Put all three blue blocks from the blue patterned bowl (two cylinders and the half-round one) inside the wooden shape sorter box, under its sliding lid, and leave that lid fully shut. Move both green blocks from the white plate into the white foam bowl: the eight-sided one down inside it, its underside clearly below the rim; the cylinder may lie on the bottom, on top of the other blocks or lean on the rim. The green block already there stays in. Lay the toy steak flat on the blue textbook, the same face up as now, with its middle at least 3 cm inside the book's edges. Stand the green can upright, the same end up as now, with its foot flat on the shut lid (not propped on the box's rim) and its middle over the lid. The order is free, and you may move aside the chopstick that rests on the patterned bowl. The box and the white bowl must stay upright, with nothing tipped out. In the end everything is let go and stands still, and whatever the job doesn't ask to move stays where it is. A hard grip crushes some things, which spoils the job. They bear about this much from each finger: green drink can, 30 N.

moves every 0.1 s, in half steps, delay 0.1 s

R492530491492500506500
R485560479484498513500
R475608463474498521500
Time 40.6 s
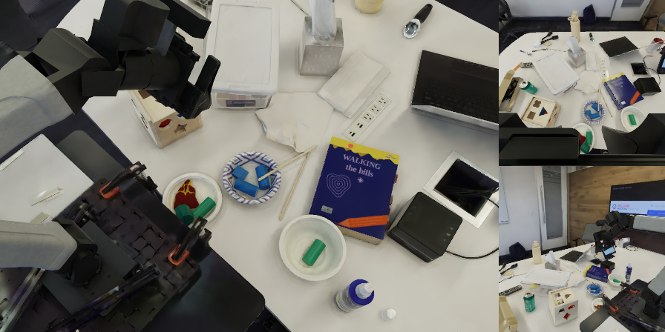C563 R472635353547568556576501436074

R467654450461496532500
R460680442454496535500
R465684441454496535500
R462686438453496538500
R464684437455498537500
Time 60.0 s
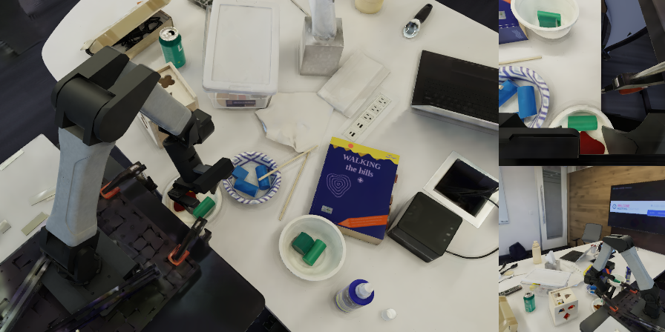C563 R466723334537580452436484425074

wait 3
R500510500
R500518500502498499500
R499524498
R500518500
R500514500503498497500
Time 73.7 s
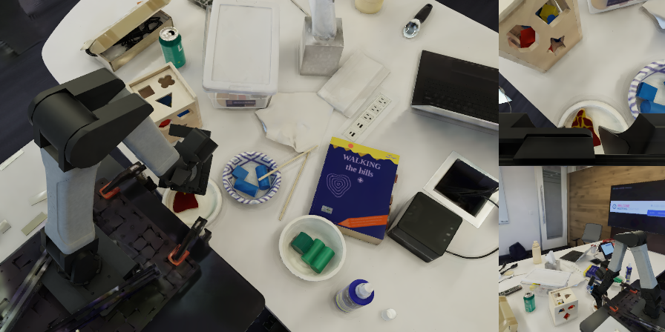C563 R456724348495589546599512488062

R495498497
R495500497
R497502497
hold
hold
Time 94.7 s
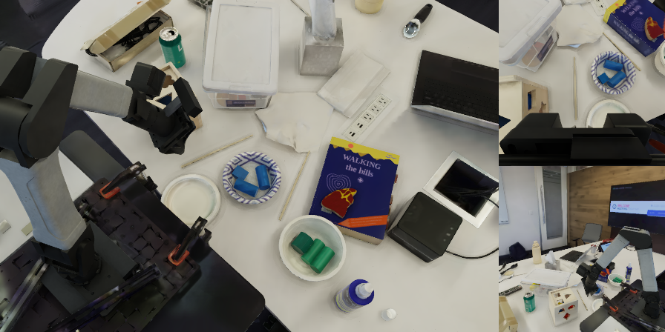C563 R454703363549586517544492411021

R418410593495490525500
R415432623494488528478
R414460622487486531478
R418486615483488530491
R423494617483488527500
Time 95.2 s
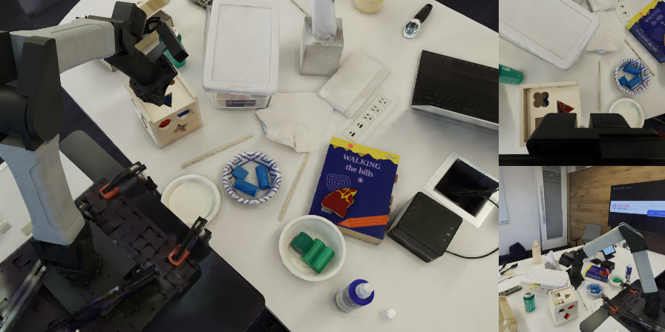C563 R443688388538591518551496414000

R437506616495490519500
R448516614504492515500
R466532572503494510500
R480546545502496506500
R485532517501498504500
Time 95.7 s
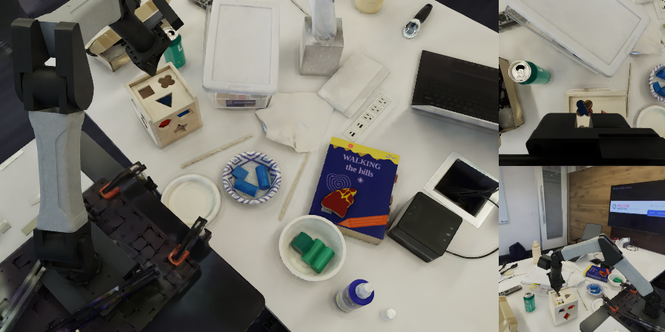C563 R435693411531593519556498417000

R486512514504498505500
R487496519508498504500
R488490520509498505500
R488490520509498505500
R488490520509498505500
R488490520508498504500
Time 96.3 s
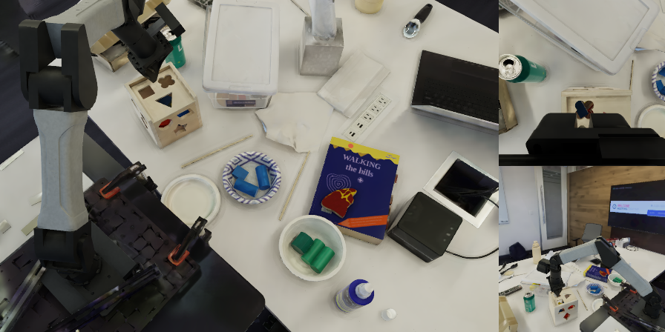C563 R435697410530594516556496417000

R492490519510498502500
R494490518508500501500
R497490515507500499500
R498492510
R499492506
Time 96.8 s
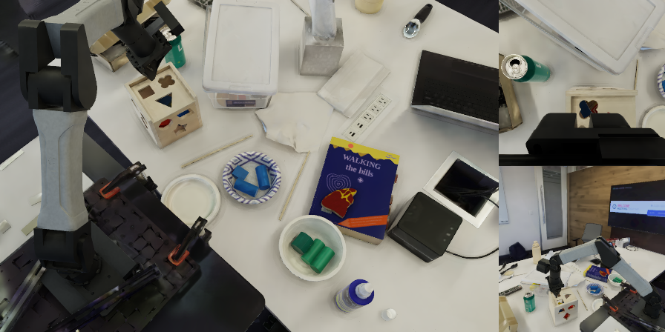C563 R434697412529594518557499418000

R501492504
R503492503
R503492500
R503494500
R502496499
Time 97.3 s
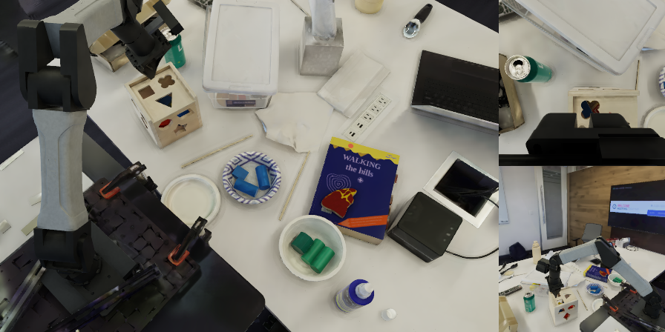C563 R433697412529594519557500418000

R502494499
R500494500
R500496500
R500496500
R500496500
R500496500
R500496500
R500496500
R500512500500498500500
R497530500500496500500
R497534497
R498536494
R496538485496496501500
R497534484493496501500
R496536483493496501500
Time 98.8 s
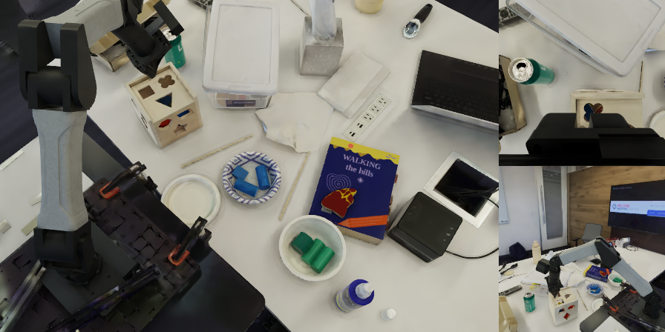C563 R434698414529593522557502418000

R498536481493496501500
R498538481493496501500
R496538480493496501500
R496538480493496501500
R496538480493496501500
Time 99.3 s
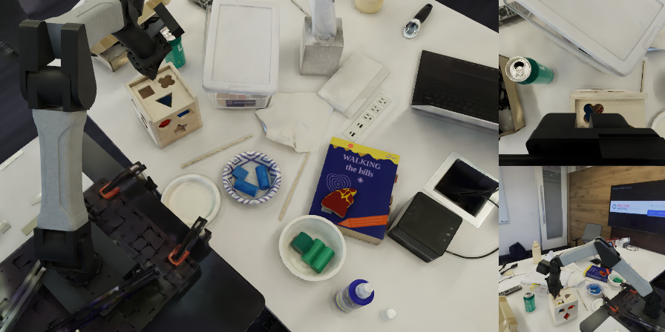C563 R434700414529593523557502418000

R510538461493496501500
R523538443493496501500
R535540423490496500500
R544542408486496501500
R550542400483496501500
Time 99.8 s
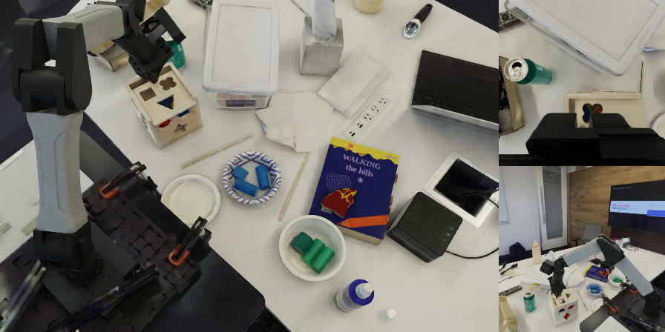C563 R436700410530592526556505418000

R549544398483494501500
R534544418483494501500
R532546422484494500500
R529546428484494500500
R532548422484494500500
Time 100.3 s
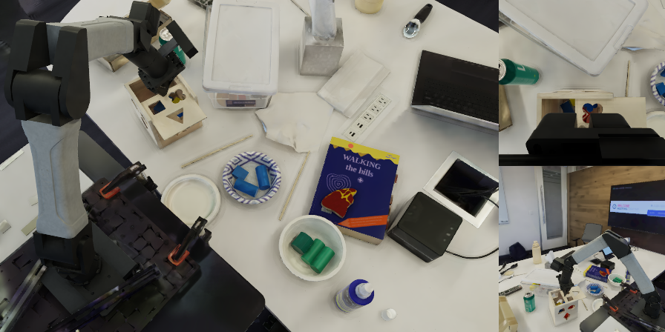C563 R442700401528592527557506418000

R529548428482496500500
R527548432482496500500
R522550435482496500500
R522550435482496500500
R524550434482496500500
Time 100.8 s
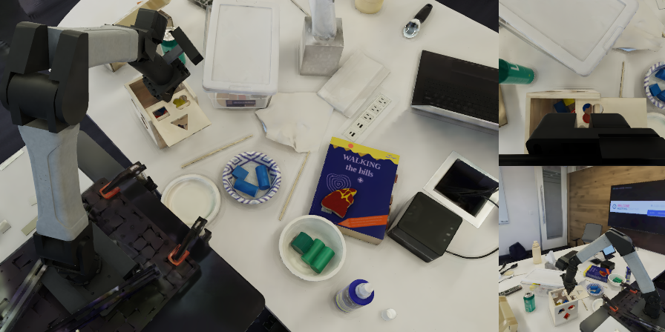C563 R445700396528592528557507418000

R524552434480498498500
R524552434480498498500
R524552434480498498500
R522552438480498498500
R517552442480498498500
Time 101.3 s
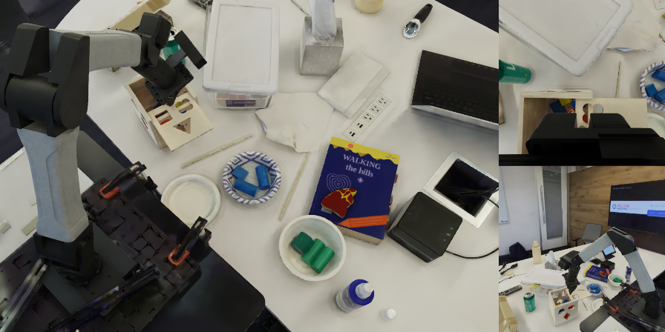C563 R447700393527592528558508419000

R515552446480498498500
R514552447480500498500
R500500500500500500500
hold
hold
R503502497
R503502497
R503502497
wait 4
R497482484496498501500
R494460471493498501500
R493428454490484500540
R495404440487472497540
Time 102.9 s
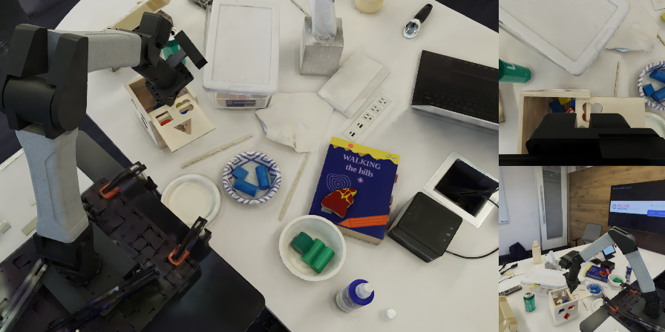C563 R447697392527592528559507419003

R539422427488450492536
R579456420486434486515
R611510412479426481500
R618552407472422479500
R606572421474416477500
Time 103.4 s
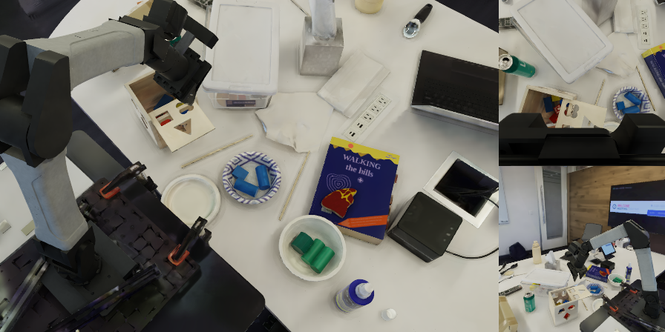C563 R462682383527590534578500437044

R599572440478412476500
R597580452481412474500
R599590453483412473500
R597602452483414473500
R596606453484416474500
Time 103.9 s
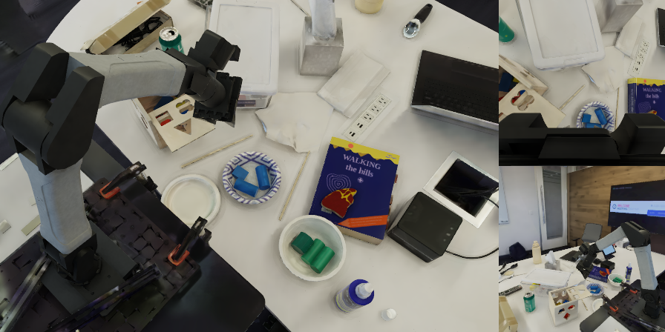C563 R484690372526589537596481478044

R594610454487426477500
R589614454490432478500
R570618456491450486500
R551620458491464492500
R515618467491480502500
